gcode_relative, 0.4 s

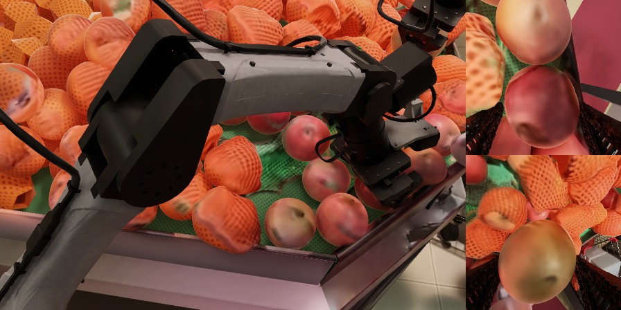R 477 -258 196, 33 0 -95, 78 -56 27, 86. L 281 -193 48, 3 -39 -92, -89 -42 15, 94. Camera -77 -1 548, 63 7 -78, 8 -100 -3

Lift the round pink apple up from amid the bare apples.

T1 G91 G1 X0.0 Y0.0 Z0.0 A0.0 B0.0 C0.0 S75.5
T2 G91 G1 X2.9 Y15.2 Z32.6 A0.8 B-0.5 C4.5 S94.0
